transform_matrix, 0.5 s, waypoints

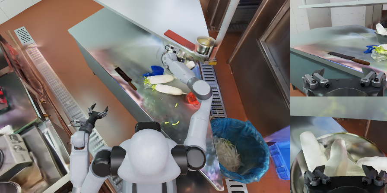R 841 -280 176, 64 -41 -65, -54 -84 -1, 89. L 413 320 183, 92 -26 -30, -28 -96 0, 90. Camera -135 -1 1221, 50 1 -86, -2 -100 -3
right matrix: 0.544 -0.539 0.644 0.841 -0.353 -0.843 -0.407 -0.280 0.762 -0.006 -0.648 0.176; gripper: 0.089
left matrix: 0.290 -0.278 0.916 0.413 -0.086 -0.960 -0.265 0.320 0.953 -0.002 -0.303 0.183; gripper: 0.090

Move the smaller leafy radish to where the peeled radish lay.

right matrix: 0.706 -0.260 0.658 0.755 -0.128 -0.962 -0.242 -0.227 0.696 0.087 -0.713 0.220; gripper: 0.090
